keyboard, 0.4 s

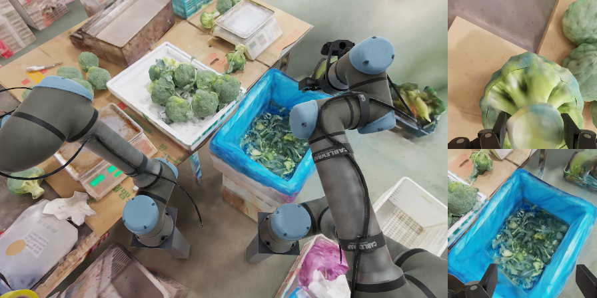R 313 616 559, 3 87 50, 100 -1 -4, 87. L -831 925 618, -3 88 47, 22 -45 87, 62. Camera 1051, 1 88 48, 100 -1 0

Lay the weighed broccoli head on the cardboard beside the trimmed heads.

L> f4 x40
